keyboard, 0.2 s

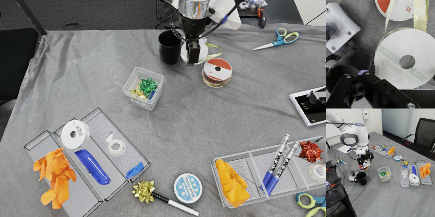R 73 503 454, 1 100 4, 4 4 -100, 81. Camera 634, -2 89 46, 100 2 0

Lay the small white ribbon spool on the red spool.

> d38 f28 w1 e1 x41
